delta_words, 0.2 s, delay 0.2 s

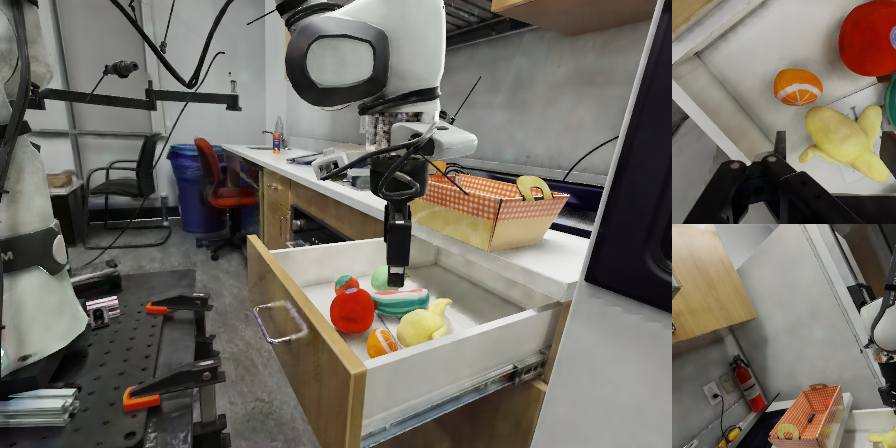R 95 191 441, 7 99 8, 13 -9 99, 70. Camera 388, 1 27 96, 100 -5 0

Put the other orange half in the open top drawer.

R right 7 up 129 away 16 tipaway 12 ccw 23 tipleft 3 close 1
